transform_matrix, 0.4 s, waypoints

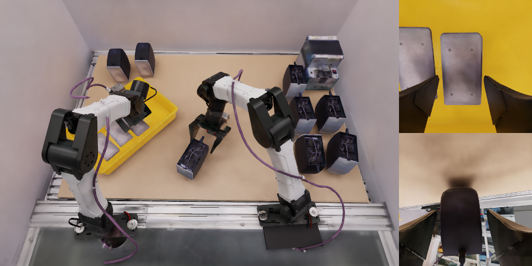R 253 -33 58, -45 25 -86, -54 -84 3, 79. L 394 237 28, 43 38 -82, 66 -75 -1, 70. Camera -117 -5 842, 47 -2 -88, -6 -100 -1
right matrix: 0.717 -0.535 -0.446 0.253 -0.473 -0.844 0.252 -0.033 -0.511 0.030 -0.859 0.058; gripper: 0.079
left matrix: 0.617 0.662 0.426 0.394 0.539 -0.750 0.383 0.237 0.573 -0.006 -0.819 0.028; gripper: 0.070

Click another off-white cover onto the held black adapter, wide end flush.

right matrix: 0.723 -0.543 -0.426 0.249 -0.475 -0.839 0.263 -0.028 -0.501 0.012 -0.865 0.062; gripper: 0.078
left matrix: 0.617 0.661 0.427 0.394 0.539 -0.750 0.383 0.237 0.574 -0.006 -0.819 0.026
